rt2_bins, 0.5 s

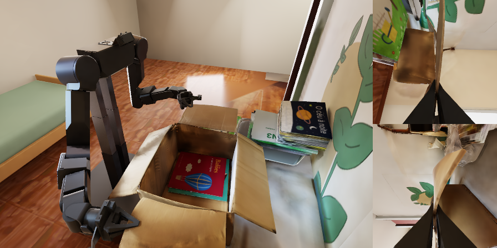R 435 -546 210, 97 25 -1, -1 1 -100, 4. L 356 143 200, 66 -75 -2, 4 1 100, 2. Camera 682 -800 768, -29 77 -56, 94 35 0

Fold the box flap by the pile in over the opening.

0 118 128 128 128 128 128 255 117 128 130 128 127 129 255
